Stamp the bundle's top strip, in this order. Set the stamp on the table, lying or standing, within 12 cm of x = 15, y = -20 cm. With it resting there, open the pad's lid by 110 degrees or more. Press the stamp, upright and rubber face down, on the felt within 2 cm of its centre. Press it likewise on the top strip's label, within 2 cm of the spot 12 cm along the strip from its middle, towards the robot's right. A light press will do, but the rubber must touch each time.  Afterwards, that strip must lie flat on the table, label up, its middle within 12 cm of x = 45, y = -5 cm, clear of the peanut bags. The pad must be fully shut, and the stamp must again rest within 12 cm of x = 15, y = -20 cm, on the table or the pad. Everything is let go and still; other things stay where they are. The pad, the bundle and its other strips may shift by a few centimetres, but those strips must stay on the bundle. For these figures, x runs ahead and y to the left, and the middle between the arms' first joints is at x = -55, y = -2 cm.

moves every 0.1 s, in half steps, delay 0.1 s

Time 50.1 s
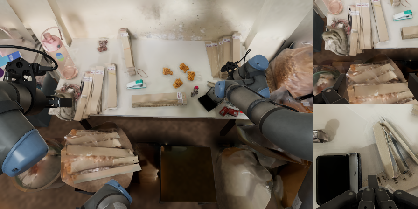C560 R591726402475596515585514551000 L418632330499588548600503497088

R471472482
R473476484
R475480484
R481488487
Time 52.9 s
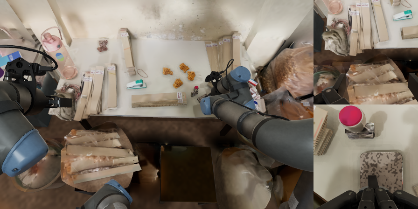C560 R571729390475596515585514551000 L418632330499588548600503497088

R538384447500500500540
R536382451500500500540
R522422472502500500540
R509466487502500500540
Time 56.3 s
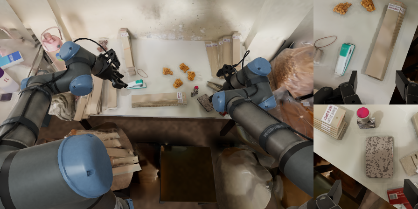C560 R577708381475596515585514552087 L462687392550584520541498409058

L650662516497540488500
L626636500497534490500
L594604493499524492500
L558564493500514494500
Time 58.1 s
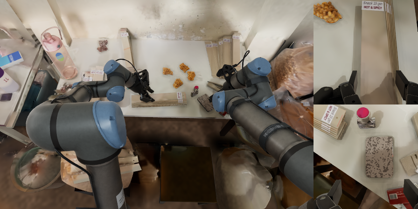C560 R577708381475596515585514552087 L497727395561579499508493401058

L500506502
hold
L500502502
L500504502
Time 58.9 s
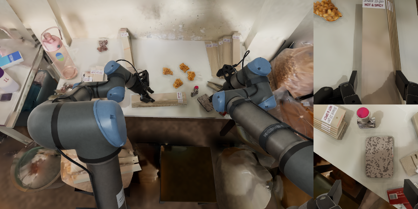C560 R577708381475596515585514552087 L497728395561579499508493401058

L500500500
hold
L500498498
L500496498
L500496498
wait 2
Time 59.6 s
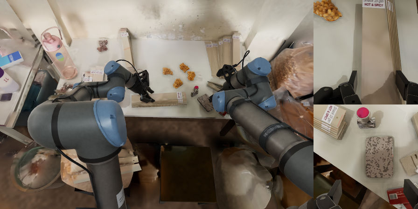C560 R577708381475596515585514552087 L497728395561579499508493401058

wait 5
L500500500500500500484
L500500500500500500484
L500500500500500500485
L498500500500500500493
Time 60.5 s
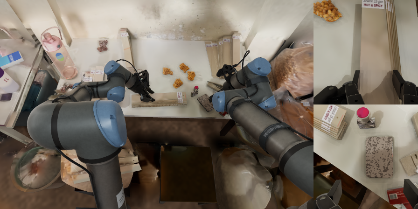C560 R578708381475596515585514552087 L497728395561579499508493401049

L498500500500500500493
L500500500500500500493
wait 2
L498488502
L498476502
L512458523502484500490
L526448546504468502490
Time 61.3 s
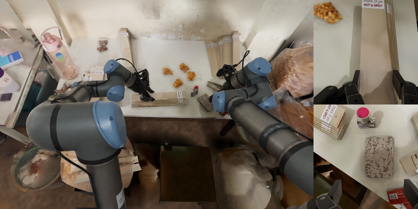C560 R578708381475596515585514552087 L497726396561579500509493401049

L541440565506454502490
L546442569506454502490
L546440575506454502490
L548440576506456502490
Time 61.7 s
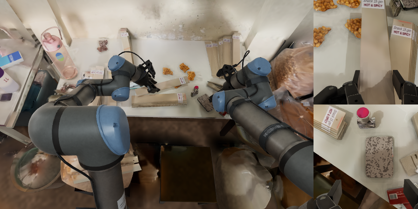C560 R578708381475596515585514552087 L504715407558579519535497406049

L532466548502472502490
L516488521500488500490
hold
hold
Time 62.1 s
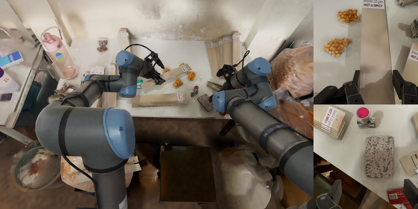C560 R578708381475596515585514552087 L508709414554579529549498413049

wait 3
L500502506
L500504524
L502506550
L502512578500498500490
L504516600502496500490
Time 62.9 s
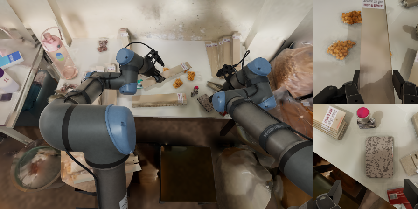C560 R578708381475596515585514552087 L509710418554579529549498413049

L505524614502494502490
L506530622500494502490
L508536624500494502490
L508542624500494500490
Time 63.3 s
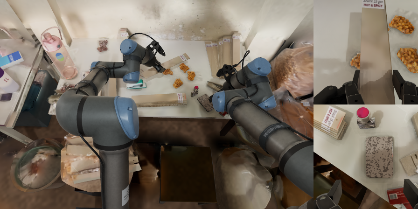C560 R578708381475596515585514552087 L509713438552579531552499415049

L509546618500494500490
L507552610500494500490
L508554598500494500490
L507552586502494500490
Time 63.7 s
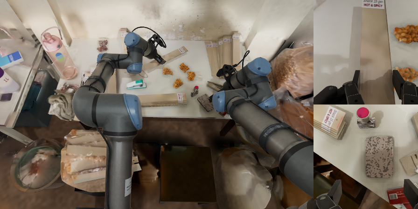C560 R578708381475596515585514552087 L511721460551579533555499417049

L508550570500494500490
L506546556
L505540542500496500490
L504530530
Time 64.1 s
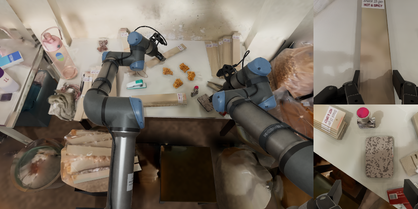C560 R578708381475596515585514552087 L512730474550579535558499419049

L503518516
L503508508
L500504500
hold
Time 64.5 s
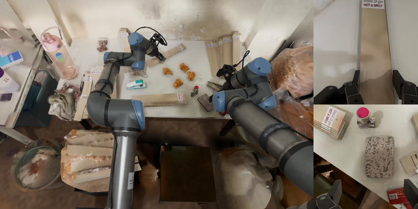C560 R578708381475596515585514552087 L512734479550579536559500419049

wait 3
L502500500
L502502500
L502504500
L500506500
L500506500
L500508500
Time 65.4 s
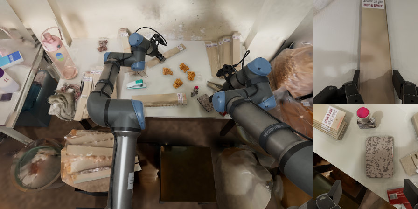C560 R578708381475596515585514552087 L512734478550579536559500419049

L500508500
L500510500
L500510500
L500510500
L500510500
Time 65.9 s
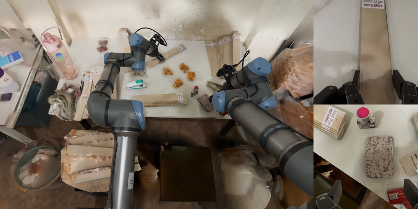C560 R578708381475596515585514552087 L512735479550579536559500419049

L500510498
L500510498
L500510498
L500506500
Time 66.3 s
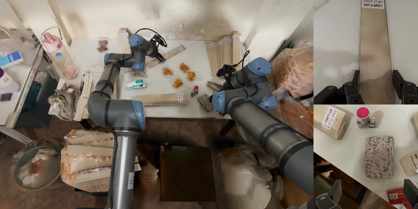C560 R578708381475596515585514552087 L512736478550579536559500419049

L500508500
L500508500
L500510500
L500500500
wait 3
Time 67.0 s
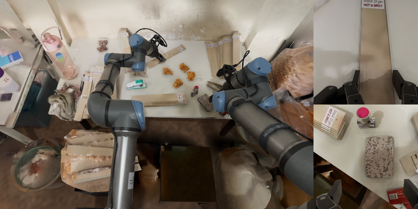C560 R578708381475596515585514552087 L512736479550579536559500419049

hold
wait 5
L500500500500500500517
L500498500500498500517
L500498500500498500517
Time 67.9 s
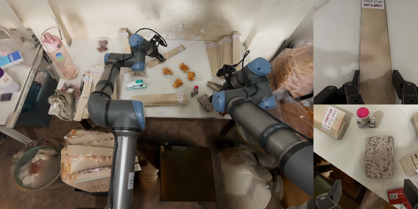C560 R578708381475596515585514552087 L512736479550579536559500419049

L500498500502500500508
L500484502
L500470500
L498434474500498500511
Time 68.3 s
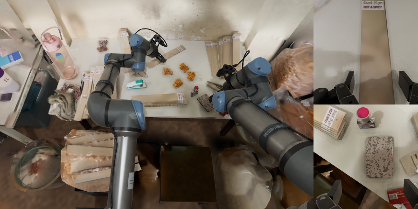C560 R578708381475596515585514552087 L512736479550579537559500419066

L494408446500498500511
L493386432500498500522
L495382438500500500512
L495426462500500500510
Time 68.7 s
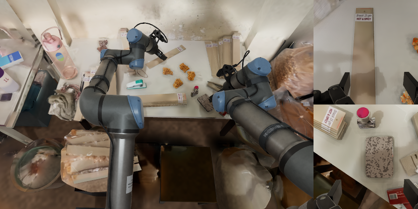C560 R578708381475596515585514552087 L511719470550579537559500420082

L497468484
hold
hold
L498504500
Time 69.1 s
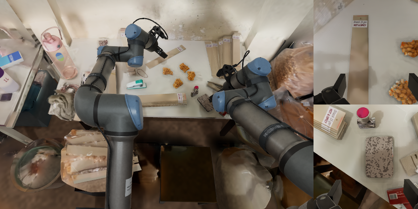C560 R578708381475596515585514552087 L511712466550579537559500419088

L498504500
L498504500
L500504500
hold
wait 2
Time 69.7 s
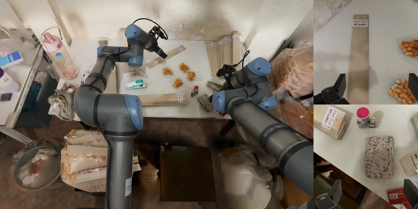C560 R578708381475596515585514552087 L511712466550579537559500420088

hold
hold
hold
hold
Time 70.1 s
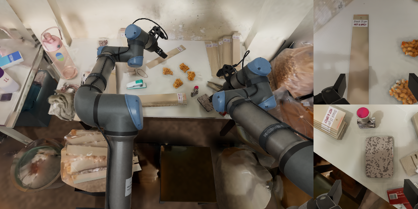C560 R578708381475596515585514552087 L511712467550579537559500420088

hold
hold
hold
hold
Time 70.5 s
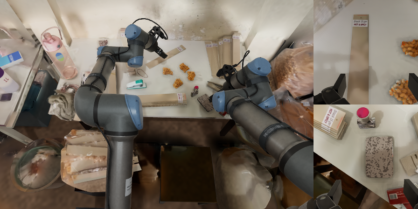C560 R578708381475596515585514552087 L511712467550579537559500420088

hold
hold
hold
hold
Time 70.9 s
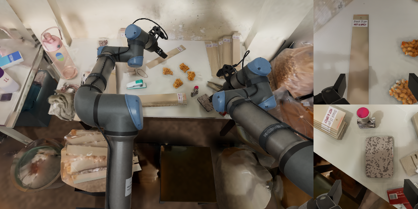C560 R578708381475596515585514552087 L511712466550579537559500420088

done
